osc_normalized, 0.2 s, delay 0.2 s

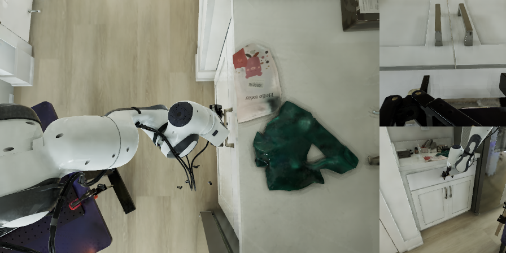R 747 -119 -189, 39 -21 -90, 45 89 -1, 87. Camera 590 -154 765, 5 10 -99, 88 -47 -1

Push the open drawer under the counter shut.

[-0.021, 0.009, -0.006, 0.004, 0.004, -0.002, -1.00]
